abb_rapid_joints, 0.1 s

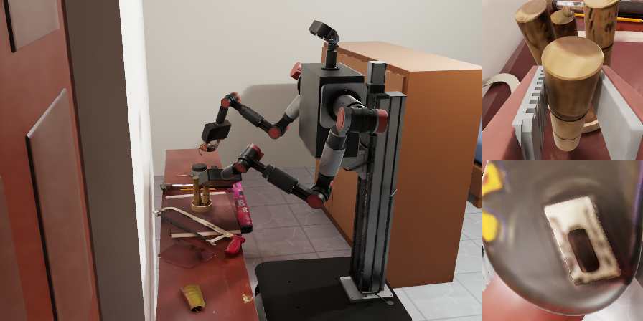R joints 121 -67 -64 -82 -5 95 21, 429 -659 75, 26 -36 -90, -81 -59 0, 67. L joints -95 -111 122 -99 -16 65 47, 466 -27 136, 39 -76 -52, -92 -35 -18, 22. Camera 514 1775 889, -9 -93 -34, -99 10 0
T_ROB_R: MoveAbsJ [120.6,-67.5,-64.4,-82.1,-4.8,94.7,20.6], vmax, fine, tool0;
T_ROB_R: g_MoveTo 66.8;
T_ROB_L: MoveAbsJ [-95.1,-111.4,122.1,-99.1,-15.9,64.6,47.2], vmax, fine, tool0;
T_ROB_L: g_MoveTo 21.7;

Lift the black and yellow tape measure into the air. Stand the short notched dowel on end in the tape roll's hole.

T_ROB_R: g_MoveTo 56.3;
T_ROB_L: MoveAbsJ [-93.4,-112.5,119.9,-98.5,-18.8,61.8,40.5], vmax, fine, tool0;
T_ROB_L: g_MoveTo 11.3;
